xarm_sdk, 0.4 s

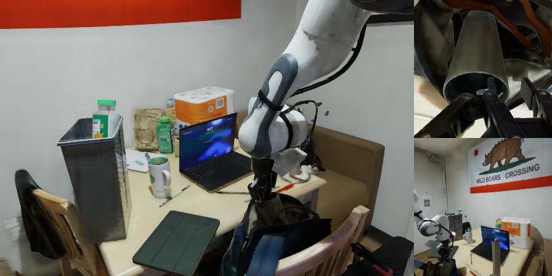R 455 0 104, -2 -1 -100, -26 97 -1, 36. Camera -93 531 621, 80 -48 -36, -53 -85 -4
arm.set_servo_cartesian([455.3, -0.1, 103.6, -179.6, -1.3, -165.1])
arm.set_gripper_position(341)

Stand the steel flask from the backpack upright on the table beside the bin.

arm.set_servo_cartesian([461.8, 1.2, 84.7, -180.2, -1.5, -164.6])
arm.set_gripper_position(337)
